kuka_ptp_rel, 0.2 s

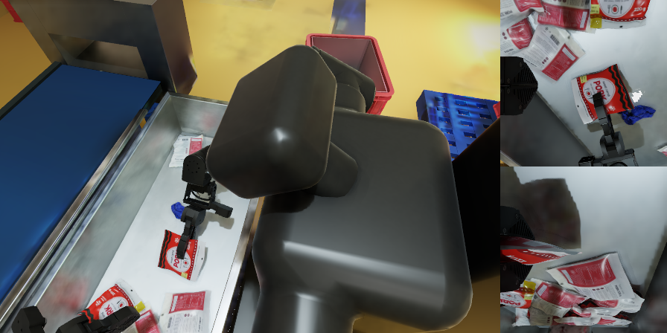R joints -27 -27 50 -55 93 -51 -12, 347 -23 52, 8 78 -62, 7 61 79, 24. L joints -80 61 -92 -92 109 73 -8, 341 190 268, -26 -50 -83, -38 -74 56, 0. Camera 50 188 995, 14 -55 -82, -97 -25 0

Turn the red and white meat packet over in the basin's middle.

R: PTP_REL {A1 -0.08, A2 -0.02, A3 0.14, A4 0.43, A5 0.35, A6 0.09, A7 -0.55}
R: GRIP(62.8)
L: PTP_REL {A1 0.04, A2 0.07, A3 -0.10, A4 -0.08, A5 -0.43, A6 -0.33, A7 -0.89}
L: GRIP(40.0)
